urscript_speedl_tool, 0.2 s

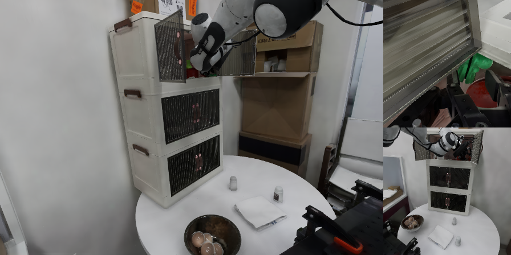R 101 18 1047, 19 60 78, -54 73 -43, 38. Camera 612, -2 29 96, 100 5 0

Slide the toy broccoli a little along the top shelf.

speedl(in_tool([0.000, 0.000, 0.000, 0.00, -0.01, 0.00]), a=5)
rq_move(254)
